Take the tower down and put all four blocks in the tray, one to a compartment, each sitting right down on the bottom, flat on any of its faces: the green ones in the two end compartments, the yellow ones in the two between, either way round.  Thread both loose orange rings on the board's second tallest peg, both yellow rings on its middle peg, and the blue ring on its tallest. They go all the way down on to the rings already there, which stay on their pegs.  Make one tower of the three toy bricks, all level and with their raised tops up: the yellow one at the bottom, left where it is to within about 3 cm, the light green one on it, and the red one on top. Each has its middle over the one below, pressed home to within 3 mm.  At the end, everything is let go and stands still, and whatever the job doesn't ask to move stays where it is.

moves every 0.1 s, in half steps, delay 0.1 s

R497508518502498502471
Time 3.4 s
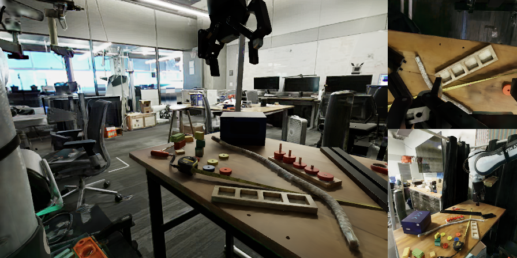C512 R519500354507597479431520569080e424417290

R492514537504496502471
R488526563506496502473
R485536585508496504482
R485538587508498504490
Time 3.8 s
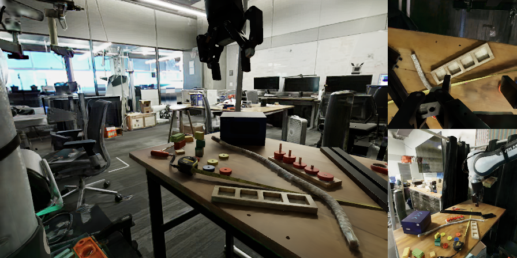C512 R518502359507598481429518568052e426416291

R486540593508498504500
R488540595508500504500
R488538601508500504500
R488536605506500504500
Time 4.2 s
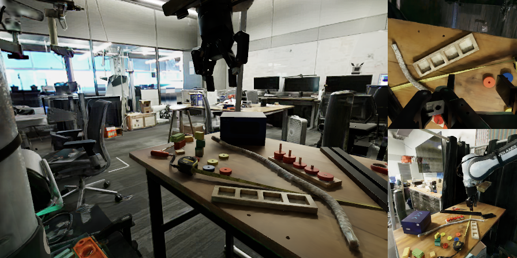C512 R515509371506599484427515566051e430415296

R491536609506500504500
R491536611506500504500
R491538611506502504500
R489538611508502504500
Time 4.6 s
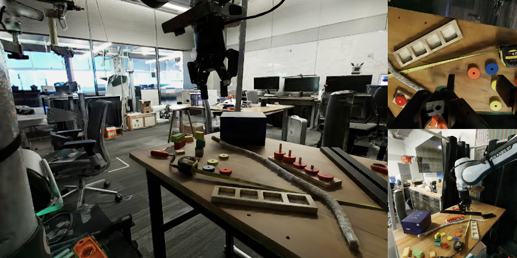C512 R512514384506599487425513565051e436415302

R489538609508502504500
R489538609508500504500
R489538609506500506500
R489538611506500506500
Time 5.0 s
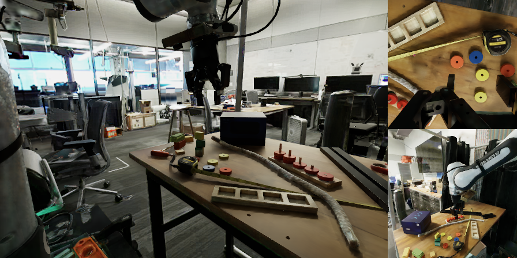C512 R510520397505599490424511564051e443415309

R489538611506500506500
R489540613508500506500
R487540613508502506500
R487542611508502506500
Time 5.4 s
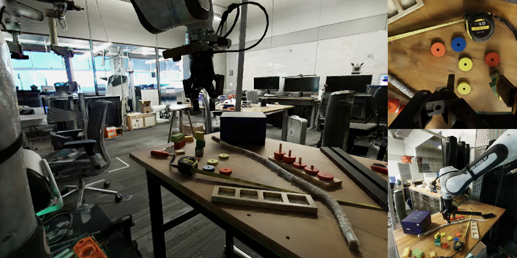C512 R507525411504600493423507563051e449417318

R487542609506502504500
R488540601506500504500
R495528576
R500526566504500502500
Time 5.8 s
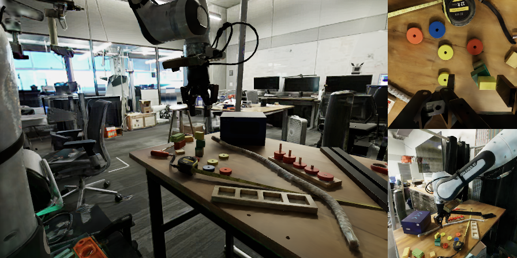C512 R504531423501600495422504562051e454420325

R503522558504502502500
R501522554506502502500
R501520550
R499516542
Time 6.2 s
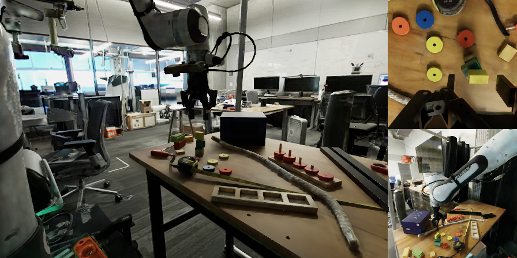C512 R504535429500600497421502561051e457422330

R500516534504500500500
R502516530
R502516526
R501518524504500500500
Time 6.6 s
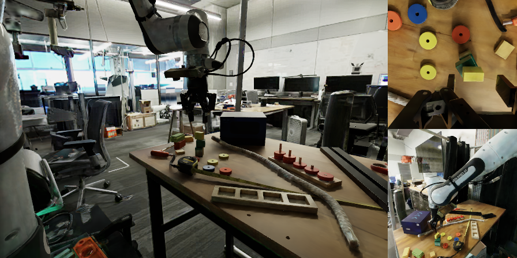C512 R503537431500600498421501561051e459423332

R503514524
R503512520
R503510518
R503506516
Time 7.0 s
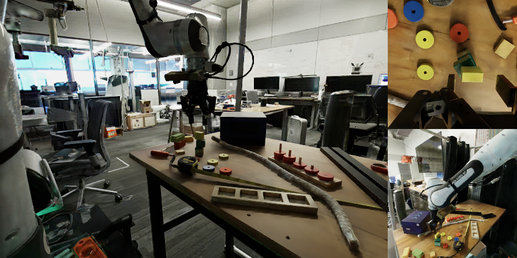C512 R503539432499600499421500561051e460424333

R503504516
R503502514
R503502514
R503502514
R503502514
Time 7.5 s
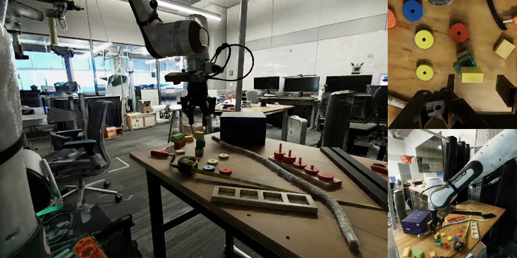C512 R503540433499600499421500561051e460424333

R503500512
R503500510
R504500506
R504500502
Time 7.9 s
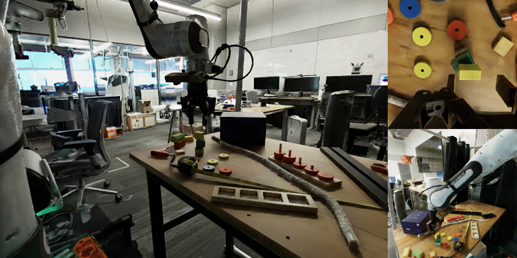C512 R503540434499600500421500561051e460424334

hold
hold
hold
hold
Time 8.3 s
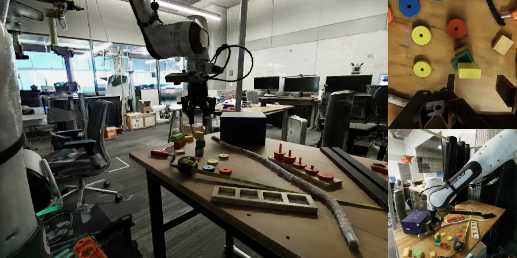C512 R504540434500600500421500561051e461425334

R504512500
R506524500
R504524502
R502528502
R500526500
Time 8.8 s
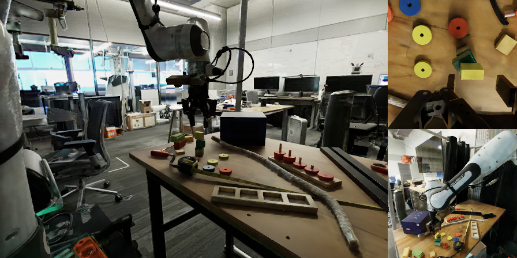C512 R504543434500600500421500561051e462425335

R500524500
R500522500
R500520498
R500520498
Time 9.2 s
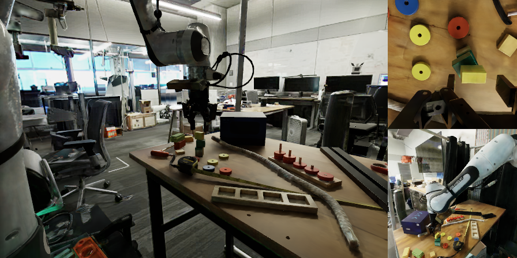C512 R505546435500600500421500561051e463426336

R498520496
R498516496
R498510496
R498506494
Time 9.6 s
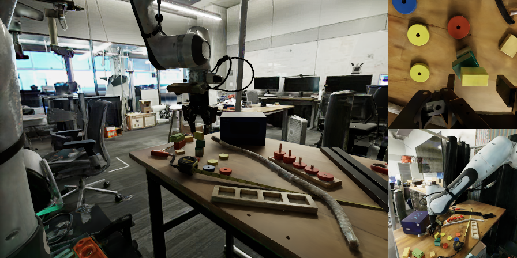C512 R505548435500600500421500561051e464427337

R498502494
R498502494
R498502494
R498502494
R498500494
R498498494
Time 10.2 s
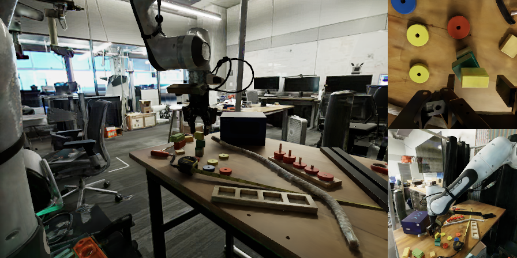C512 R505549435500600500421500561051e464427337

R500498496
R500496496
R500496496
R500494496
R500494498
R500496498
hold
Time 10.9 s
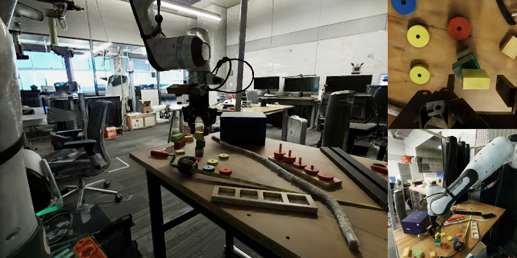C512 R505549435500600500421500561051e463427337

hold
hold
hold
hold
R500500500500502500460
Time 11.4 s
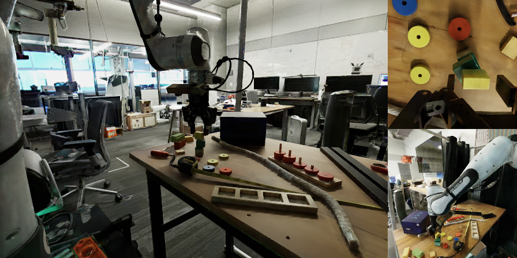C512 R505549434500600500421500561051e463427337

R500500500500502500460
R498500500500502500460
R498500500500500500461
R498500500500500500469
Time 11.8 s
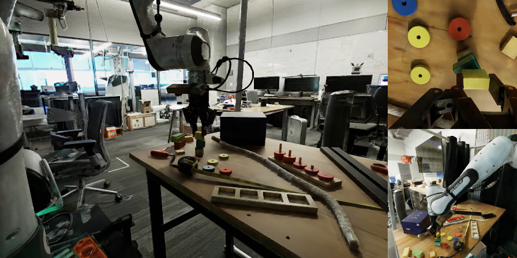C512 R505549434500600500421500562031e463427337

R500500500500500500470
R500500500500500500470
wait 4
R502482494
R505466486500496500490
R513466457500492502490
R520474429498488502490
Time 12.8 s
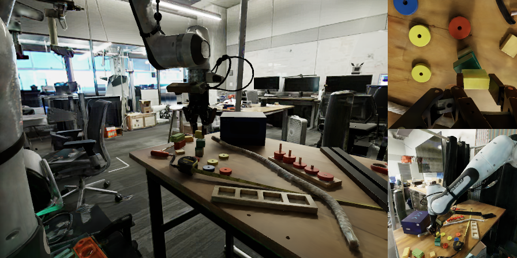C512 R505546434501600501421501562031e462426335

R524484406498484504490
R526494396498484506490
R526500396500482506490
R526504398502482504490
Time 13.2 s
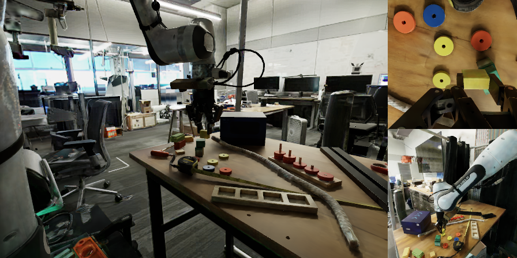C512 R510545420501600498418502557031e460422329

R518504425504486504490
R518504427504486504490
R518506425504484504490
R523508416504482504490
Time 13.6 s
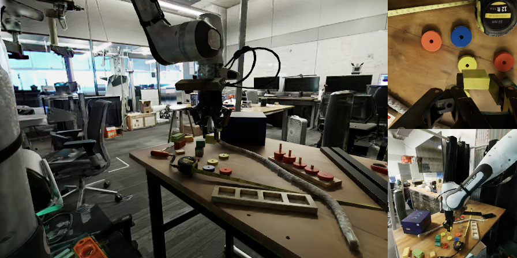C512 R514546408501600498415502553031e457420324

R520506431504486504490
R522506429504486502490
R524506426504484502490
R525506418504482502490
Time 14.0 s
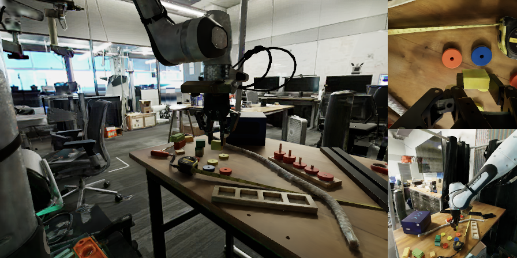C512 R517548397501600498412502548031e455418319

R522504433504486502490
R524504430506486502490
R524506428506484502490
R527508418506484504490
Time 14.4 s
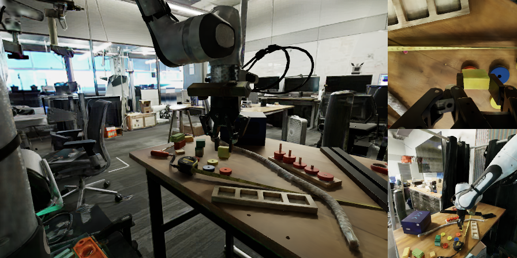C512 R521549386501600498410501543031e454417315

R522506433504486502490
R524508430504486502490
R526510430504484502490
R527512424504482502490
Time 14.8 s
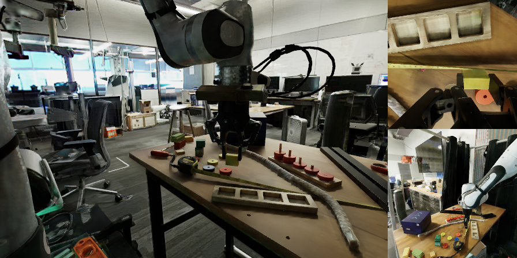C512 R525551374500600498408501538031e452416312

R524508438504486502490
R523510445506486500490
R519510455506486500490
R518512459504486500490
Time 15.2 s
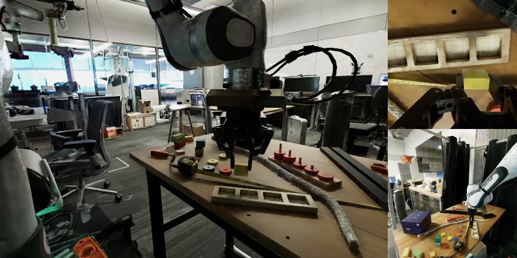C512 R528553364500600498406501533031e452416310

R518512463504486502490
R516508473504488502490
R513512483504490500490
R511514491504490500490
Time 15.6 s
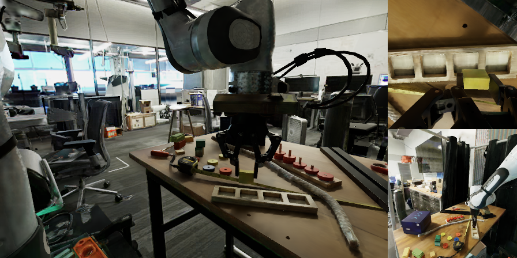C512 R529555359500600498404500530031e453416309

R510520495504490500490
R510522497504490502490
R512524497504492502490
R514526499504494502490
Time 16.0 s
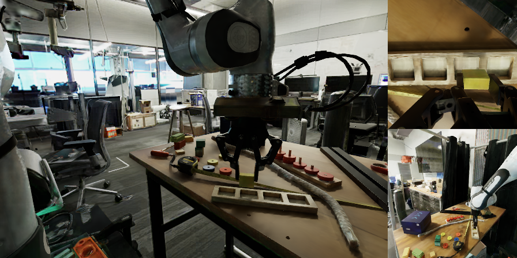C512 R529556358500600499404501527031e453416309

R514524499504494502490
R514520501
R514516501
R514512503
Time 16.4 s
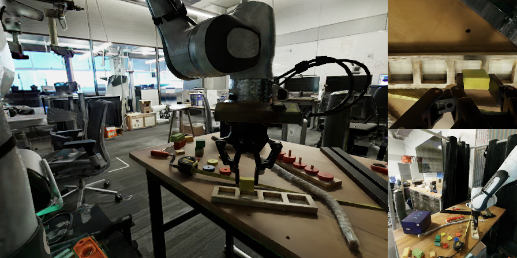C512 R529558358500600499403500526031e454416310

R514510503
R514510503
R514510503
R512508503
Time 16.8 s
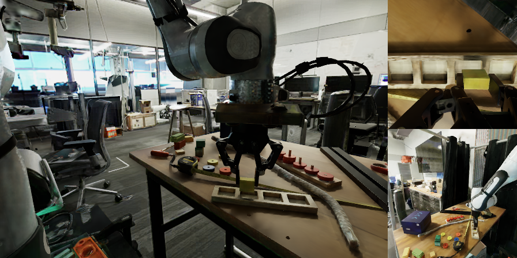C512 R529559358500600500403500526031e455416310

R510506505
R508502508
R504500508
R502498506
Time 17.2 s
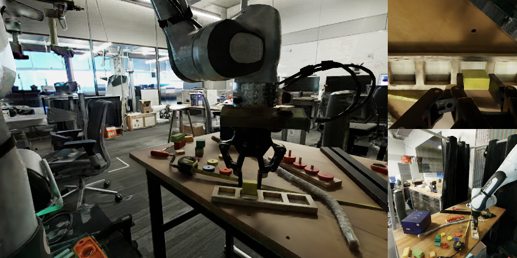C512 R530560358499600501403499524031e456417311

hold
hold
R498498496
R498498496
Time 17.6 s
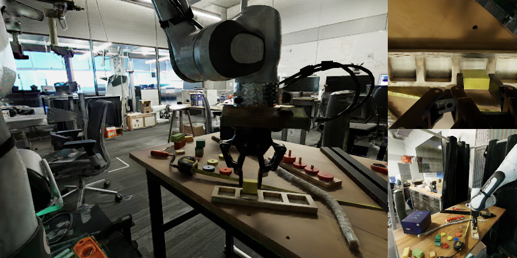C512 R531560359499600500403499524031e457417311

R498498496
R496498498
R496498498
R496498498
R496498498
R496498498
R496498498
R496498498
R496498498
R496498498
R496504498
R496510496
R496512496
R496512498
R500510500
R502508502
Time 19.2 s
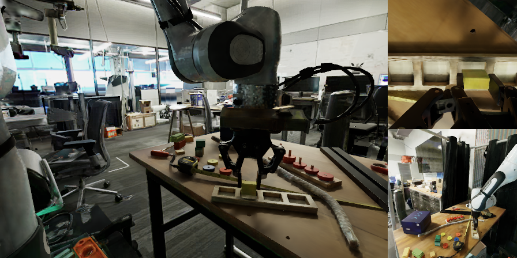C512 R530561358499600500403499524031e457417311

R504506502
R504506502
R504506502
R504506502
R504506502
R504506502
R504504502
R502504502
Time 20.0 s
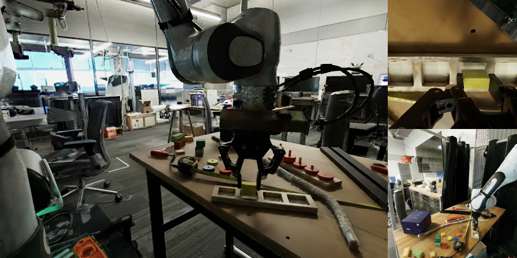C512 R530561358499600500403499524031e457417312

hold
hold
hold
hold
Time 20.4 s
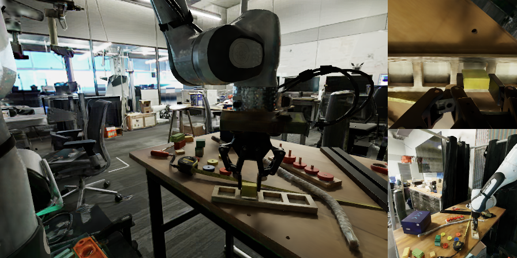C512 R530562358499600500403499524031e458417312

R500502500
R500506500
R500512500
R498516500
R498518500
R498514500
R498510500
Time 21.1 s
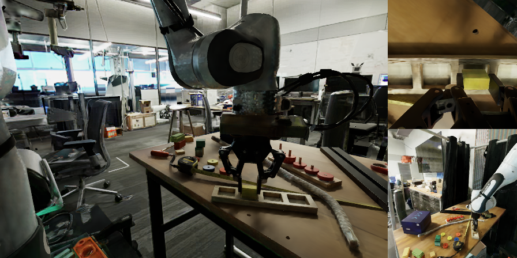C512 R530564358499600500403499524031e459418313

R498504500
hold
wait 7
R498502500498500500514
R498502500498500500511
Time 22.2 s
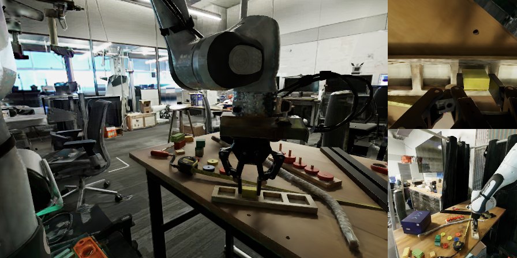C512 R530564358500600500403500524031e459418313

R498502500498500500511
R500500500500500500505
R504496502
R504494502
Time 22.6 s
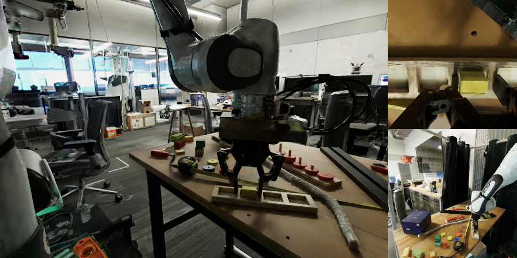C512 R529565358499600500403499524042e460418313

R504494500
R504494500
R502494500
R502494500
R502494500
R500474504
R500454506
R488448531498498500509
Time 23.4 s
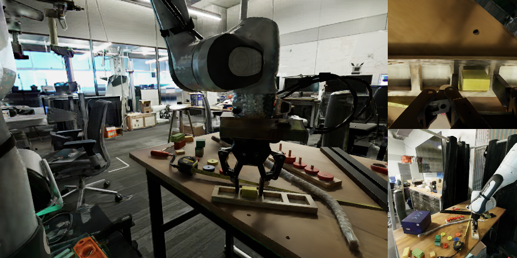C512 R531563359500600501403500524042e459418313

R475446554498496502509
R466454572498496502507
R461464583496496502500
R459472585496496504500
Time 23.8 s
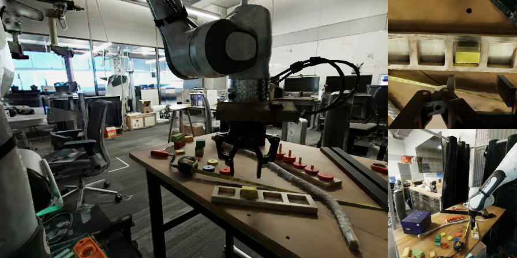C512 R528556368502600502402501522051e455417312

R461478586494496504500
R472484562494498504500
R474488564494498504500
R476492568494498504500
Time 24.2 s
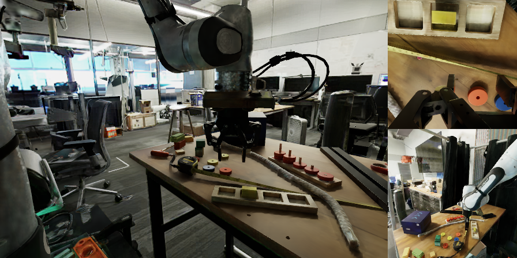C512 R523552380501600502402501520051e453417314

R473494580494498504500
R478498565494498504500
R476500570494496504500
R476500572492496504500
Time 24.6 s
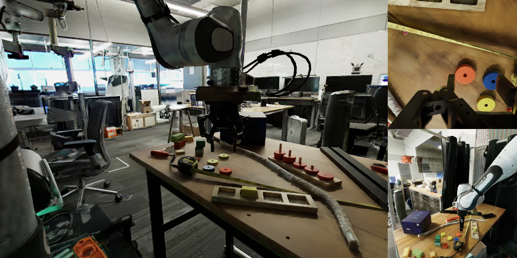C512 R519550391501600503402501519051e454417317

R475498582492496504500
R480500567492498502500
R480500571492498502500
R478500573492496502500
